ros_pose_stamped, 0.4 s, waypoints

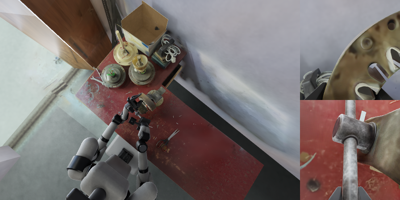R 337 67 106, 25 45 -86, 94 11 33, 12. L 464 149 243, 92 -29 28, -17 -91 -38, 34. Camera 367 10 1196, 11 8 -99, 59 -81 0
right_pose: {position: {x: 0.3370, y: 0.0669, z: 0.1060}, orientation: {x: -0.614, y: -0.744, z: -0.262, w: 0.047}}
right_gripper: {position: 0.0121}
left_pose: {position: {x: 0.4642, y: 0.1486, z: 0.2430}, orientation: {x: -0.564, y: 0.210, z: -0.798, w: 0.039}}
left_gripper: {position: 0.0336}

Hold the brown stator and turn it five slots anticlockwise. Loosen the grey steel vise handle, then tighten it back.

right_pose: {position: {x: 0.3381, y: 0.0653, z: 0.1043}, orientation: {x: -0.615, y: -0.742, z: -0.261, w: 0.046}}
right_gripper: {position: 0.0000}
left_pose: {position: {x: 0.4650, y: 0.1461, z: 0.2382}, orientation: {x: -0.573, y: 0.108, z: -0.812, w: -0.036}}
left_gripper: {position: 0.0000}
